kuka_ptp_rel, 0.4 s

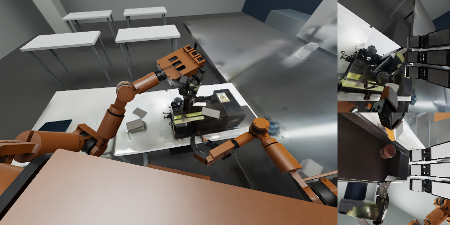R joints 136 -70 -135 -55 -60 -104 -4, 411 -111 51, 86 45 -24, 23 -76 -61, 48, tips -133 -51 133, -149 -108 131, -125 -135 129, -102 -160 116. L joints -114 -87 -68 110 -50 -36 -141, 532 3 361, 11 0 -99, 99 -4 11, 51, tips -132 60 129, -145 117 128, -120 143 128, -95 168 116. Torso joints 576. Base. Head 12 51. Camera 84 11 739, 59 13 -79, 19 -98 -2

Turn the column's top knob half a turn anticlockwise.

R: GRIP(47.5)
L: PTP_REL {A1 -18.19, A2 4.69, A3 1.67, A4 -35.66, A5 -58.08, A6 -23.15, A7 42.74}
L: GRIP(50.6)
